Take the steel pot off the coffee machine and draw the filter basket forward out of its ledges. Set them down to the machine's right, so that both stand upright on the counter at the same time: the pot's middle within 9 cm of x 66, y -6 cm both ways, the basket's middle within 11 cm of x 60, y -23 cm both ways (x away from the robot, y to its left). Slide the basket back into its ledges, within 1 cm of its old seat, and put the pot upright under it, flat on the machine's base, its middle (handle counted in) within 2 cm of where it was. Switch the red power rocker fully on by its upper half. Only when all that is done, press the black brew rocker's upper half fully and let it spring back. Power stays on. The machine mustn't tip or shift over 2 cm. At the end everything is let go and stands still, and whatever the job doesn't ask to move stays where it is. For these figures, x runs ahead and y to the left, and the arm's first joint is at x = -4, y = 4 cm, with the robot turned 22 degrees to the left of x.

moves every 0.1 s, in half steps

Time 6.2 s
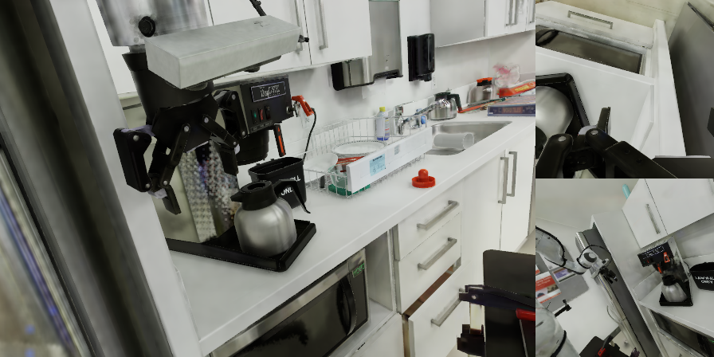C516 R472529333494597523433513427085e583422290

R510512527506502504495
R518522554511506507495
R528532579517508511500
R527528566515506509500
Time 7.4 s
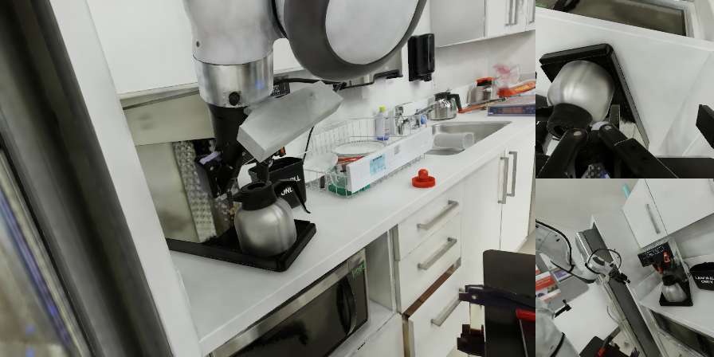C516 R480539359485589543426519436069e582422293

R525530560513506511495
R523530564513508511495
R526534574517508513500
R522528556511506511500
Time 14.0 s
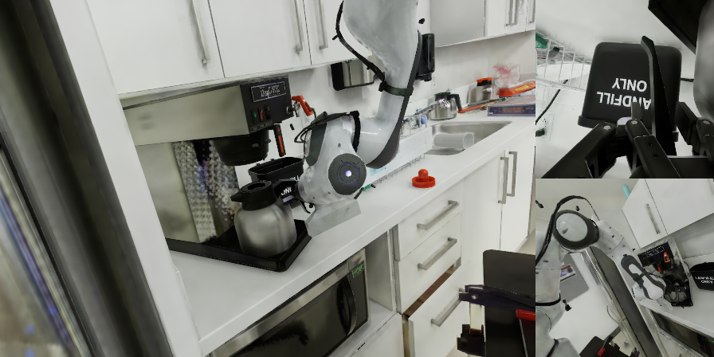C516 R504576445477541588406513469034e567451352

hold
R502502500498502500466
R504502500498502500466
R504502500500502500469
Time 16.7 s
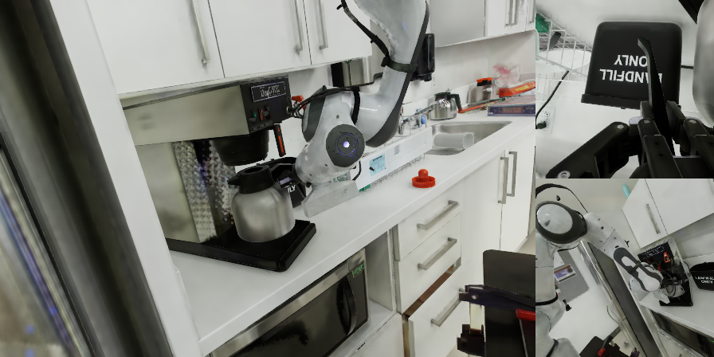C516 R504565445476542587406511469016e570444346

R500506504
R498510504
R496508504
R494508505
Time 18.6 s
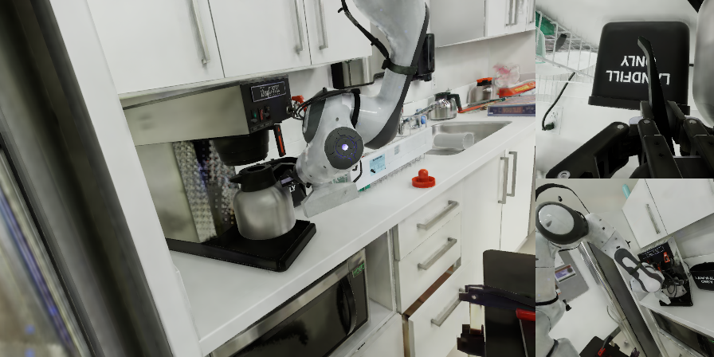C516 R505565447478542588404509472016e570445347

R601500522498546496490
R609500521498548496490
R609500517498550494490
R609500517497550494490
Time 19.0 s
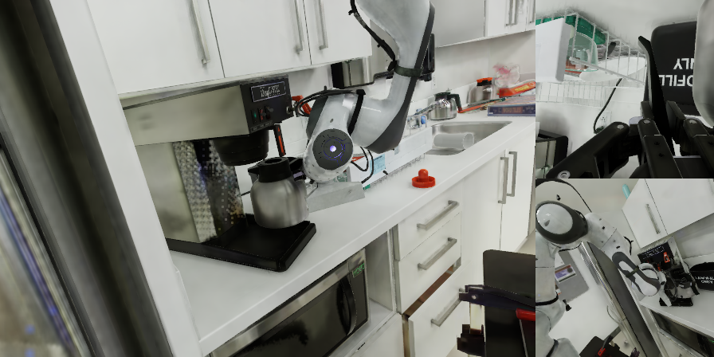C516 R521565452502541591400508499016e570445347

R609500515497552494490
R582500509497538494490
R577500512497538494490
R575500516496538496490
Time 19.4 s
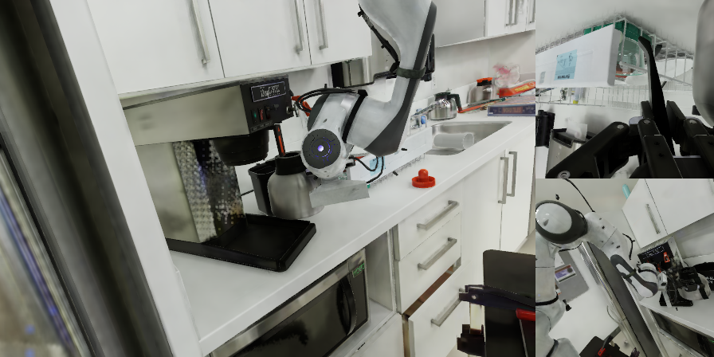C516 R534565455521541589402508520016e571445347

R578504522494542496490
R578510524494542496490
R558530521495534494490
R537546517495524494490
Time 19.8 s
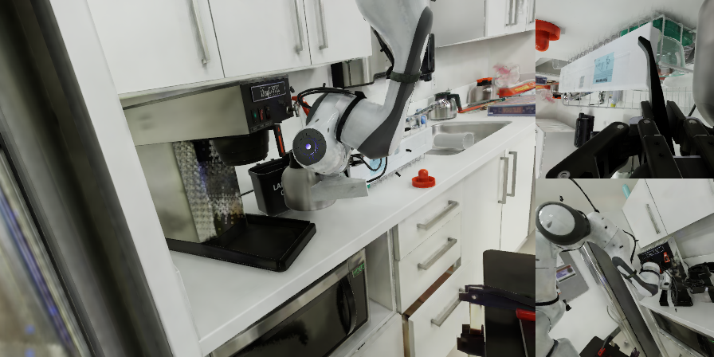C516 R544566458537541583408507538016e570447350

R519546510495514494490
R506548504492508495490
R500542502494506496490
R500534500494504496490
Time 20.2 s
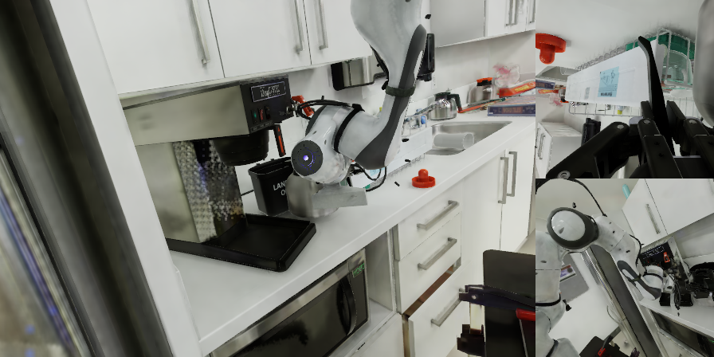C516 R545572459540542581409508540016e570452353

R498528500496504496490
R498520500496504496490
R498518498498504496490
R496518498
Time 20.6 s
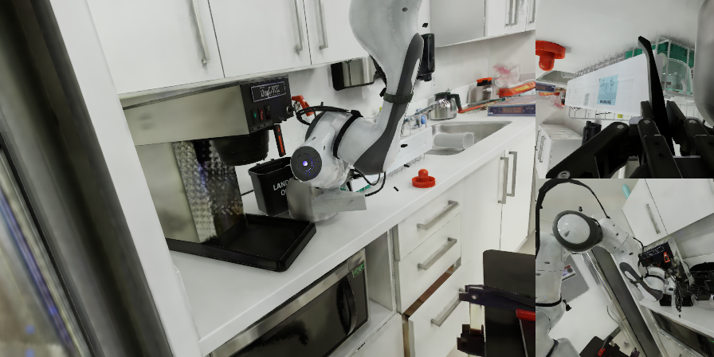C516 R545575459540543581409509541016e569454355

R496520496
R494518496
R496514496
R498508496
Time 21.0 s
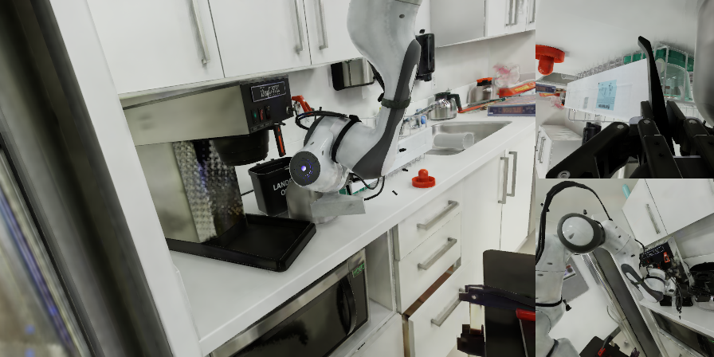C516 R544578459541543581409509541016e568456356

R500502496
R502502496
R502502496
R502502496
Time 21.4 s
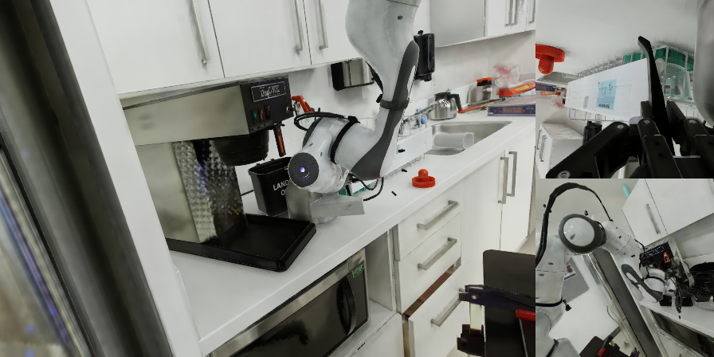C516 R544578459541542581410509542016e568456356

R502502496
R502502498
R504502498
R504502500
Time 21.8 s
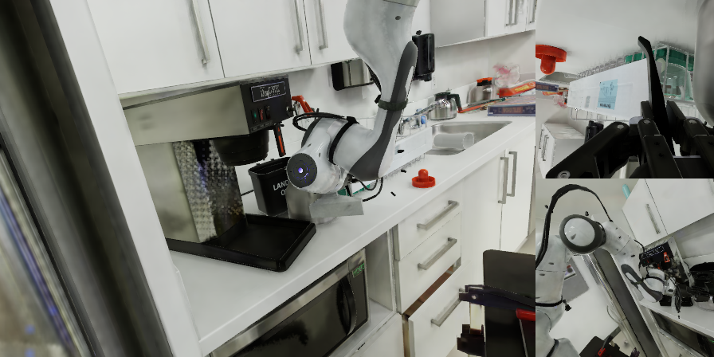C516 R544578459542542580410509542016e567456356

R504502500
hold
hold
R500504498
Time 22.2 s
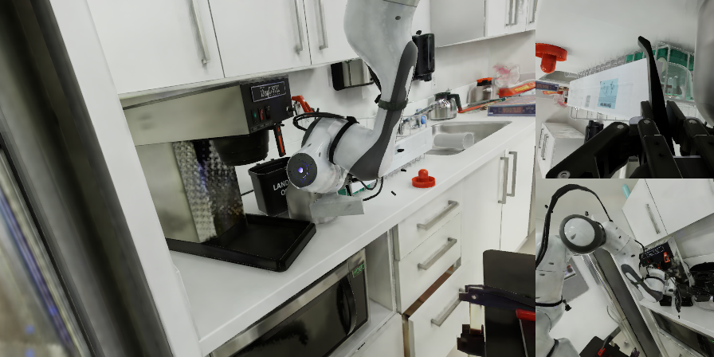C516 R544578459542542580410510542016e567456356

R500504498
R500504498498500500518
R500504498498500500518
R500504498498500500518
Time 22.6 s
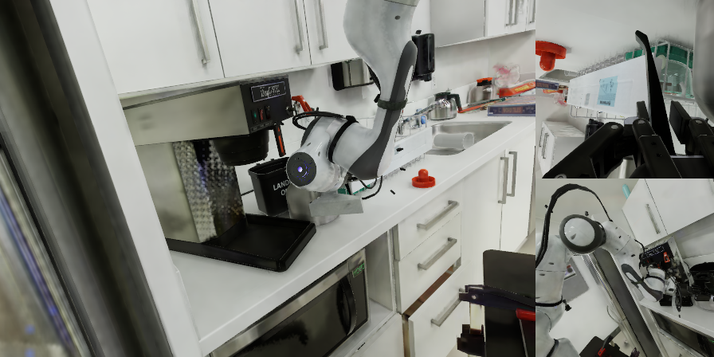C516 R544577460542541581410510542024e567456356

R503510492496498500510
R503516486
R503518486
R503516488
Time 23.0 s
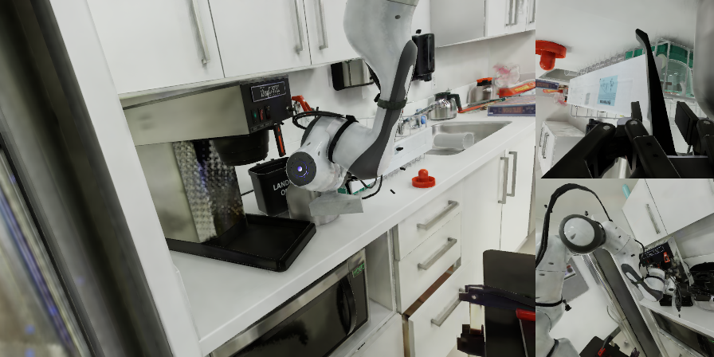C516 R544577460543541580410510542034e567456356

R501512492
R500508496
R498506500
R498504502
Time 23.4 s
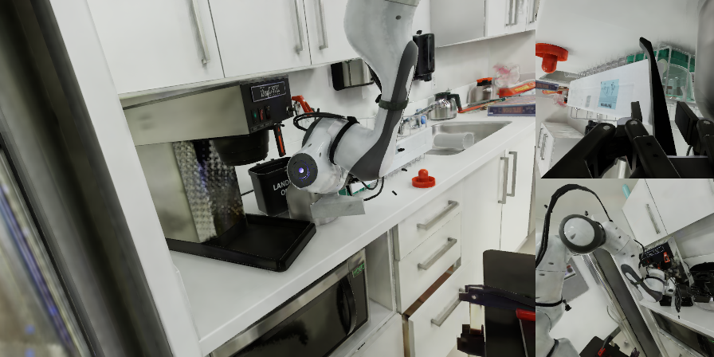C516 R544578459542542580410511542034e567456356

hold
R488488479
R474474454
R474472452
